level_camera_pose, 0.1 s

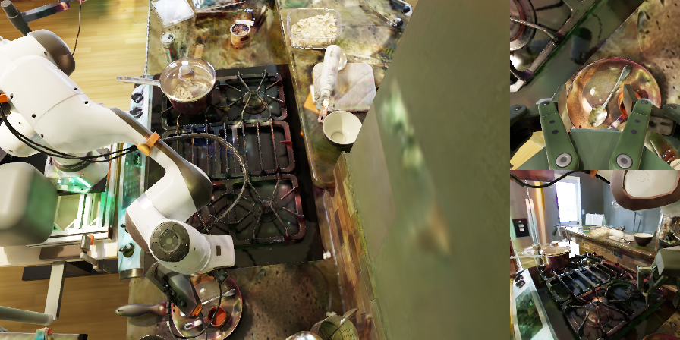R -129 941 199, 7 99 9, 76 1 -65, 63. Camera 1110, -1 89 45, 100 1 0
R468735300507599509576501435063

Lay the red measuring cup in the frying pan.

R463731305505600508576502435064
